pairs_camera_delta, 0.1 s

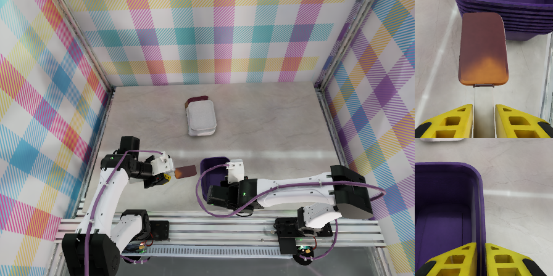R 93 152 864, -4 -24 97, 100 -9 2, 6. L -149 138 863, 63 24 74, 22 85 -47, 16. Camera 947, -4 -52 -85

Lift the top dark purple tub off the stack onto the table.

R: position x=+1 y=-9 z=-14 rotation rx=+0.5 ry=-2.9 rz=+1.7 grip=-6 | L: position x=+0 y=+0 z=+0 rotation rx=+0.0 ry=+0.0 rz=-0.1 grip=-16
